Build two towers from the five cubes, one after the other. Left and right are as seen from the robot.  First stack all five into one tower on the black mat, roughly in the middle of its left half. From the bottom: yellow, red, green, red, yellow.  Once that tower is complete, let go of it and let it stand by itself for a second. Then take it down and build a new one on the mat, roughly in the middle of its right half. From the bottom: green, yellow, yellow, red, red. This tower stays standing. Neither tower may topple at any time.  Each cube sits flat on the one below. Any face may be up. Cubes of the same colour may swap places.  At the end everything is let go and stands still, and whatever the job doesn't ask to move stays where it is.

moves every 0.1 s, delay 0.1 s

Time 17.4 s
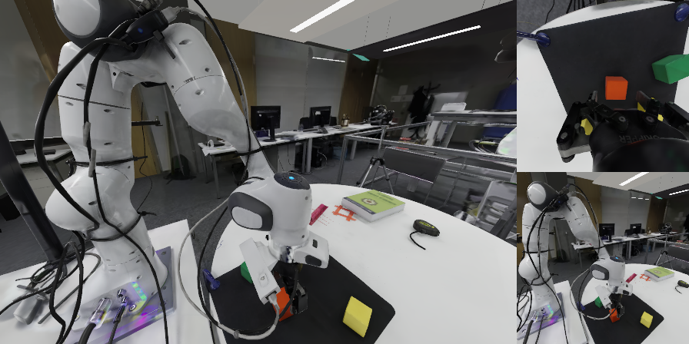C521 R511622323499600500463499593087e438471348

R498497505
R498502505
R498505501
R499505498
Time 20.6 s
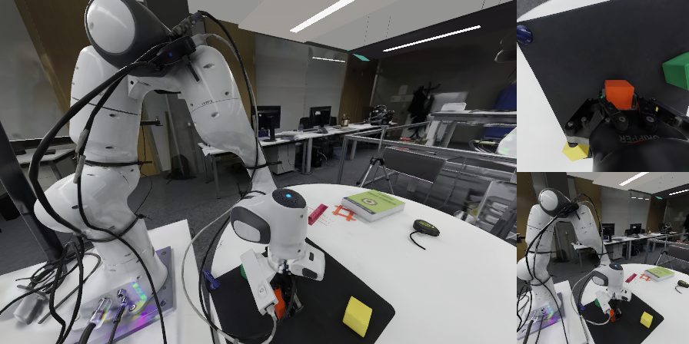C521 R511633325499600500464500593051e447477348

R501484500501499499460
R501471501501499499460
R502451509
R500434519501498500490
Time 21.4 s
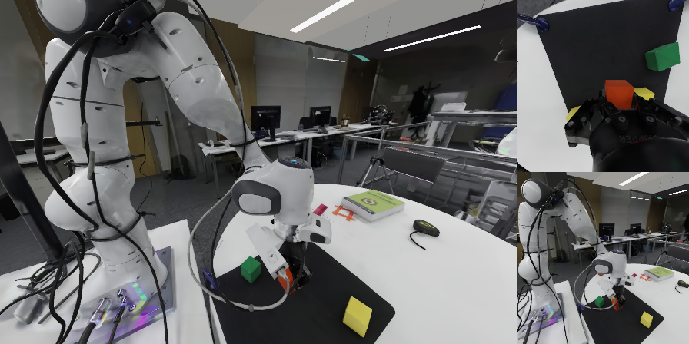C521 R516615333501600499458502591051e434469347

R490487534501497502490
R492494534501496502490
R493497536501496502490
R495497535500496502490
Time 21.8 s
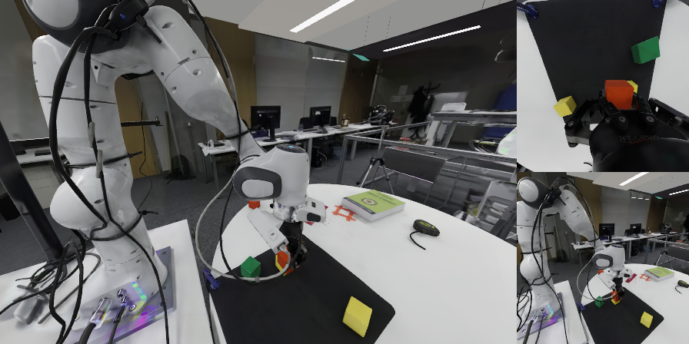C521 R517611344501600500453501588051e430467347

R496497525500498502490
R497501518500499502490
R498505512
R498508510500500502490
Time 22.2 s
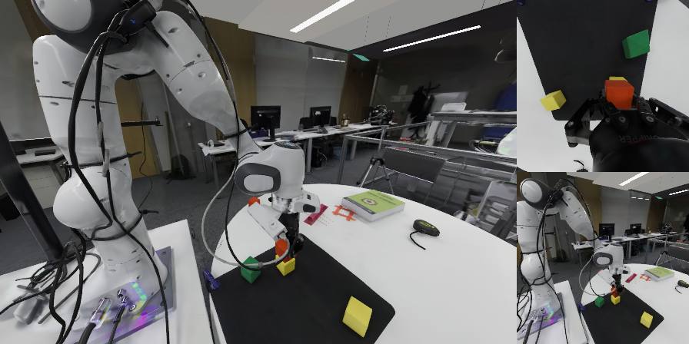C521 R516612352501600500449500586051e430467349

R499509510
R501509511500500501490
R502508510
R503508510
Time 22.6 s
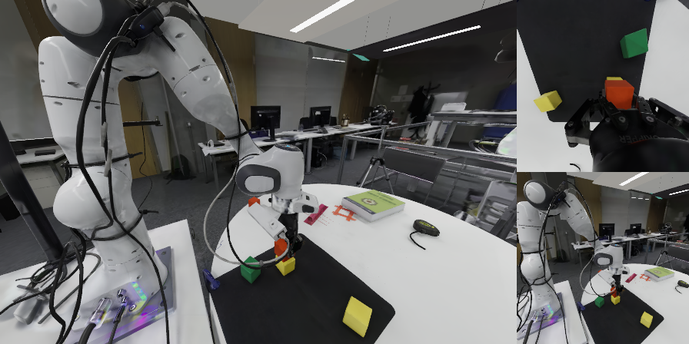C521 R515614354500600500448500586051e431468350

R503508510501500500490
R503507508
R503504506
R503502503
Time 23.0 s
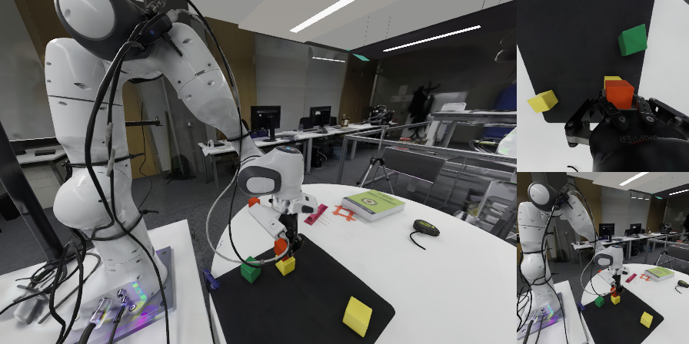C521 R516616356499600500448500586051e433469352

R502501502
R502500502
R501500502
R501501502
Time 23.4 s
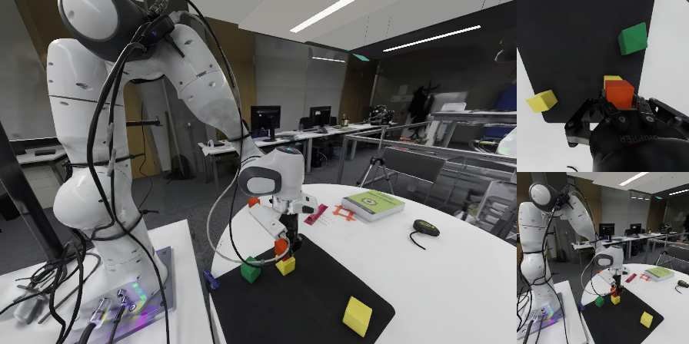C521 R516616357499600500448499586051e433469352

hold
hold
hold
hold
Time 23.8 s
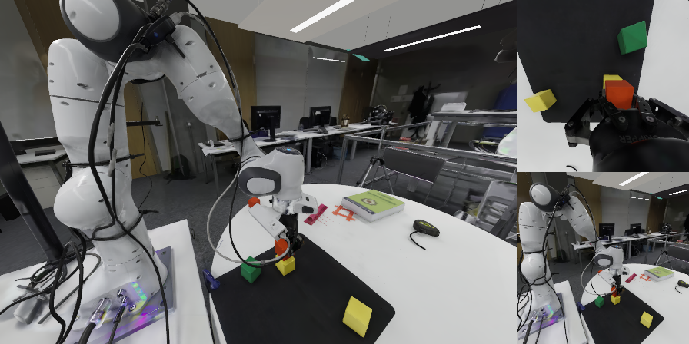C521 R516616357500600501448499585051e434470353

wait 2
R503505500
R506510500500501500490
R505513500
R504515501
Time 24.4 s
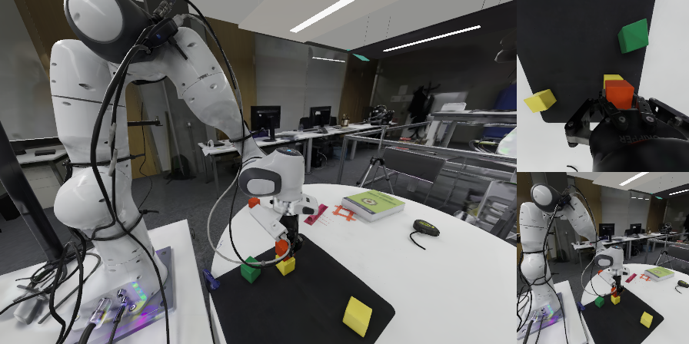C521 R517617357500600501448499586051e435470353

R502512501499500500518
R501508502499500500518
R501503502500500500537
R501500502500501500531
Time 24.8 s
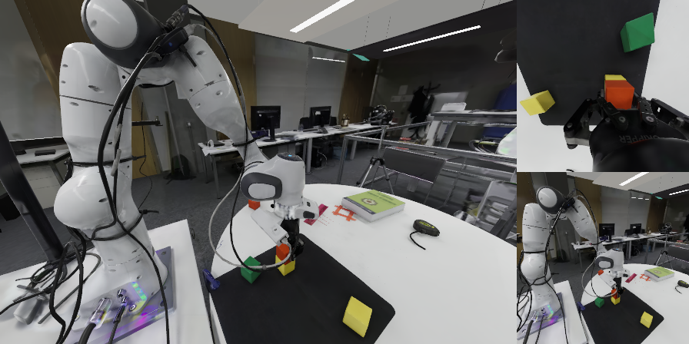C521 R518621357500600500449500586061e437472355

R500489502500500500522
R498479502500500501512
R493462500500499501500
R485447498500498501500
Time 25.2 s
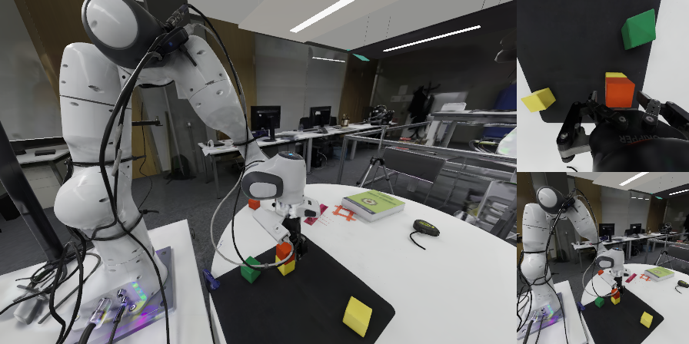C521 R519619357501600500448501585087e436471355

R470448494501495502500
R454455492501492502500
R448468491501491502500
R443488491500490502500
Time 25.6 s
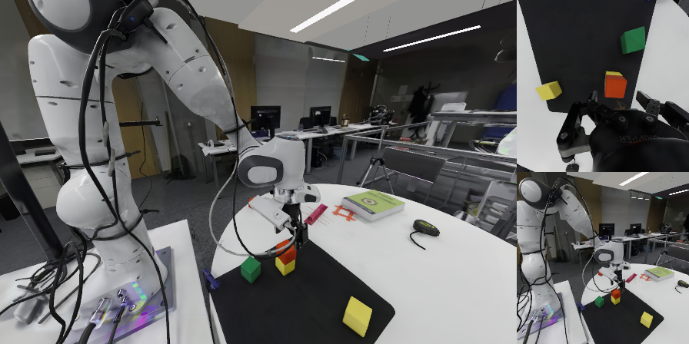C521 R516607356502600500442501581087e427466348

R442503491500490502500
R445512491500489502500
R450517490500488501500
R456518490500488500500
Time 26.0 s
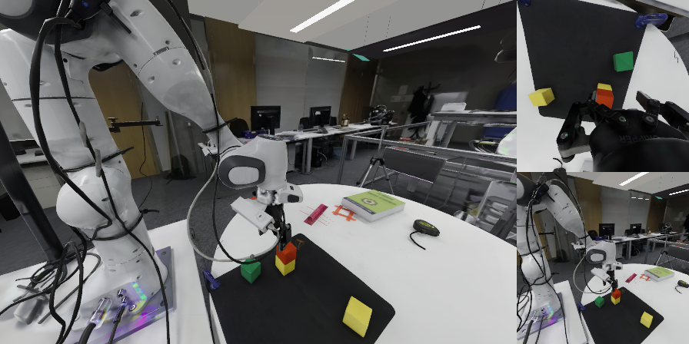C521 R503608355499600500434499575087e418464341

R461517490500490499500
R467514491500491499500
R475508493501493499500
R481507495501494499500
